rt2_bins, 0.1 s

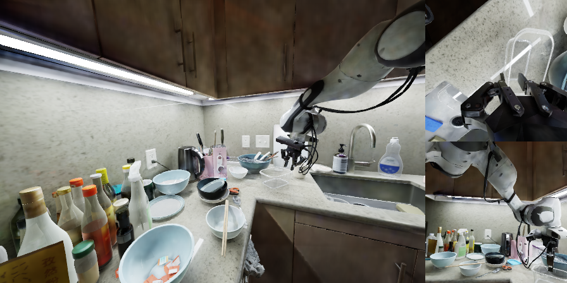R 596 -392 289, 22 0 -98, 96 -15 22, 35. Camera 260 403 572, 79 -59 -15, -60 -80 -5

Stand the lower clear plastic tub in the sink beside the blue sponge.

0 130 129 128 128 128 127 152
